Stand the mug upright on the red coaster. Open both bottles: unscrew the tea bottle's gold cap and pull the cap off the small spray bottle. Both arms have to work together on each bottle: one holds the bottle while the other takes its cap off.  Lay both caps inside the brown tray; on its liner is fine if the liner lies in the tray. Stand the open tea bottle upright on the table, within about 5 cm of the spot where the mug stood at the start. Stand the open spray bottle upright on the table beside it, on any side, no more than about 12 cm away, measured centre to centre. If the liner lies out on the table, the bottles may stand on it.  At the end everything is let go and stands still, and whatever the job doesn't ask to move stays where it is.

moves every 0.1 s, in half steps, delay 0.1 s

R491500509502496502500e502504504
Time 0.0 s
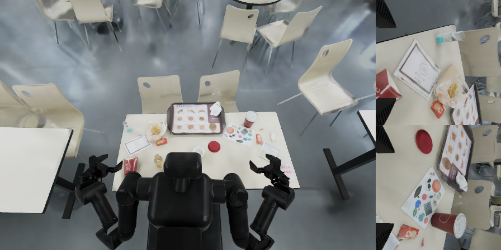C561 R605804359470558576593499537108e570780243 L384812362534559573592496461108e413788251

R462502529504486506500e511512517
R422504556507472509500e521522536
R386502575511460513500e531530556
R356498584513448515500e538534571
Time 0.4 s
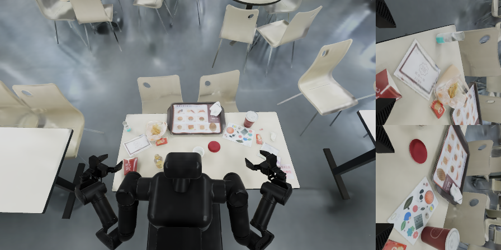C561 R595804366457553573587502550108e573783248 L384812362534559573592496461108e413788251

R336496579513440513500e543534585
R325494564511434509500e544530593
R323498542508430505500e544522597
R335502521508430501500e544514597
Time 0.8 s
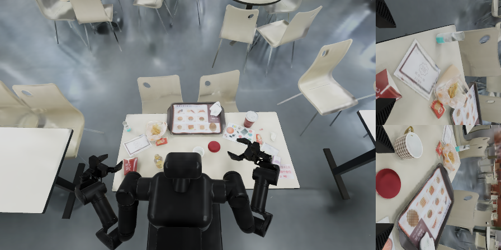C561 R561804380425543550556503583108e581788264 L384812362534559573592496461108e413788251

R356510500506434496500e540504593
R380518484501440492500e535498585
R408522473499446490500e532492576
R435524471499454490500e527490562
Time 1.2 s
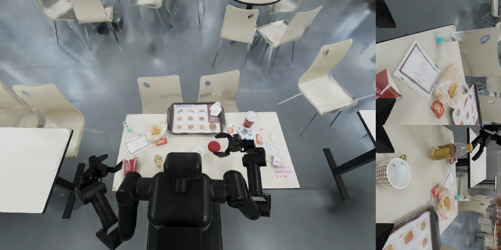C561 R533807378411545512514500599108e589789282 L384812362534559573592496461108e413788251

R460522475499466490500e520490545
R479516486499482492500e510494525
R492506495500494496500e505498508
hold
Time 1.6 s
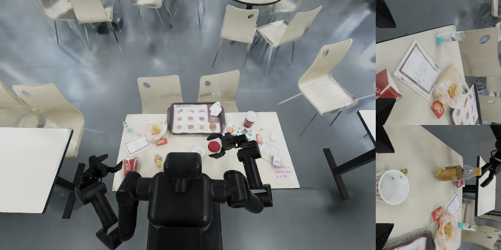C561 R525810374413550494494500600108e592788290 L384812362534559573592496461108e413788251

hold
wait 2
R478542502e482512497
R430616498e449530494
R409630485e441534491
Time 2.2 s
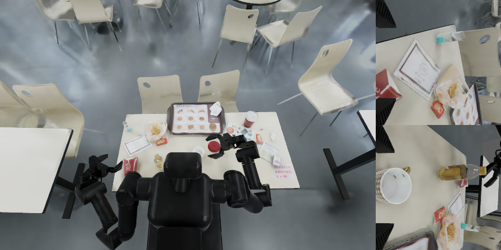C561 R522817375414551495494499600108e591789290 L384812362534559573592496461108e413788251

R442568481496498504500e467518495
R485516493
hold
hold
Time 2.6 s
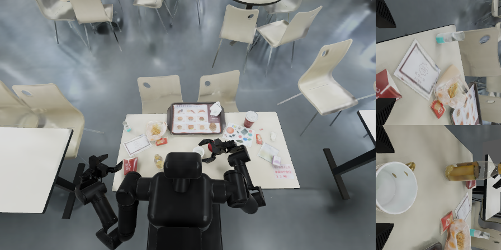C561 R513830373414550494493500600108e584793289 L384812362534559573592496461108e413788251

hold
R500500500500500500460
R500500498500500500460
R500500498500500500460
